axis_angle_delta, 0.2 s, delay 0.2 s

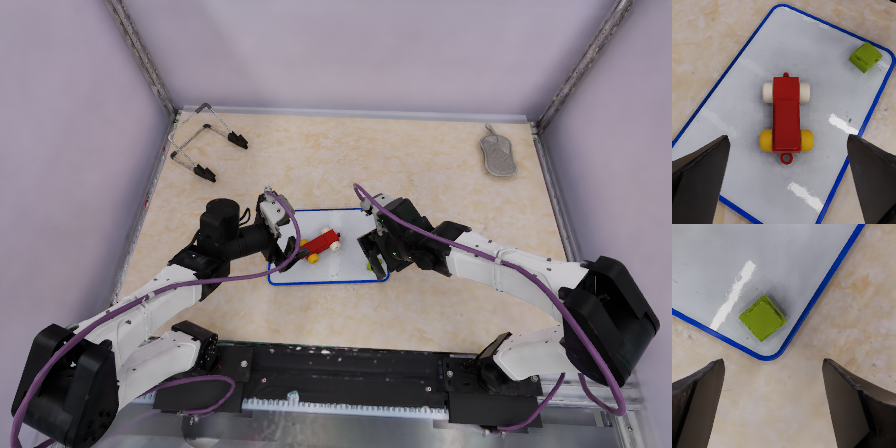R 238 -85 78, 43 30 -85, 58 -82 0, 72. L 258 125 134, 52 -76 -38, -82 -57 1, 87. Camera -113 16 861, 49 2 -87, 5 -100 0

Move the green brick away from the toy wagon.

right position: 0.9 2.0 -2.5; rotation: 0.59 -0.74 -0.32 3.5; gripper: 6.9
left rotation: -0.46 0.88 0.10 0.1; gripper: 8.8
